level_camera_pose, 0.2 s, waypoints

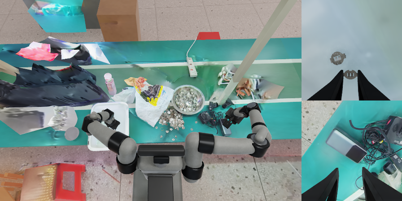R 519 1150 464, 0 100 0, -70 1 72, 33. L -309 1324 488, -1 100 -1, -86 0 51, 20. Camera 1352, -2 88 48, 100 2 0
R630787366500600500430501572033 L423831372499600499414500551020

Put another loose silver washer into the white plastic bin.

R630787366500600500430501572034 L423830373500600501414500552015
